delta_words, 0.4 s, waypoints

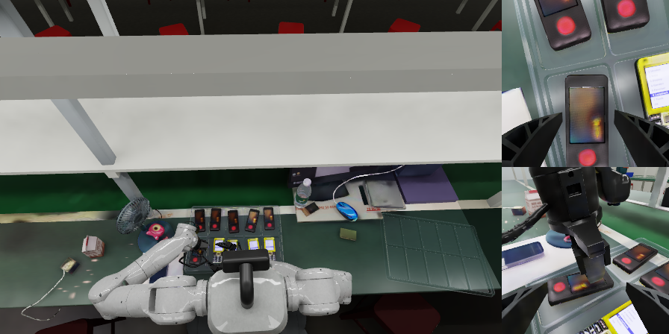R -164 1289 377, -82 37 44, 48 2 88, 79. L -250 1340 426, 4 98 18, 98 -1 -19, 64. Camera 1391, 1 83 56, 100 -1 0

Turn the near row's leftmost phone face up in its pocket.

R left 3 near 3 tipaway 2 ccw 1 tipleft 1 open 1 L right 2 down 5 away 4 tipnear 1 tipleft 1
